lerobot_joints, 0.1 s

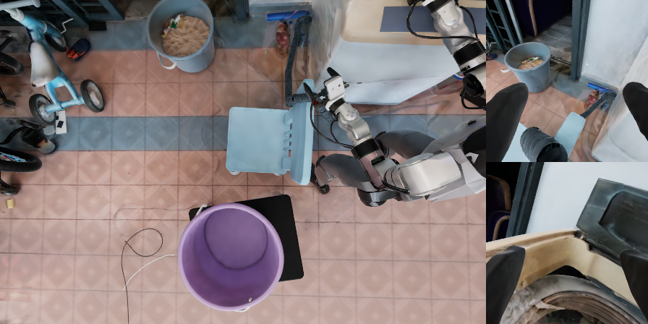R joints -49 -15 -3 36 -5 -12 1, 473 -140 907, 98 13 16, 8 -95 31, 83. L joints -12 -1 3 8 0 10 4, 341 165 736, 93 7 -36, 7 -100 -2, 83. Camera 138 462 1704, 7 3 -100, -42 -91 -6
{"right_j1.pos": -48.9, "right_j2.pos": -14.6, "right_j3.pos": -2.7, "right_j4.pos": 35.7, "right_j5.pos": -5.4, "right_j6.pos": -11.6, "right_j7.pos": 1.5, "right_grip.pos": 100, "left_j1.pos": -12.2, "left_j2.pos": -1.1, "left_j3.pos": 2.6, "left_j4.pos": 8.0, "left_j5.pos": -0.1, "left_j6.pos": 10.1, "left_j7.pos": 3.9, "left_grip.pos": 99}

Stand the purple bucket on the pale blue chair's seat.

{"right_j1.pos": -48.9, "right_j2.pos": -14.6, "right_j3.pos": -2.7, "right_j4.pos": 35.7, "right_j5.pos": -5.4, "right_j6.pos": -11.6, "right_j7.pos": 1.5, "right_grip.pos": 100, "left_j1.pos": -11.8, "left_j2.pos": -1.1, "left_j3.pos": 4.6, "left_j4.pos": 5.0, "left_j5.pos": -1.8, "left_j6.pos": 14.0, "left_j7.pos": 4.2, "left_grip.pos": 99}
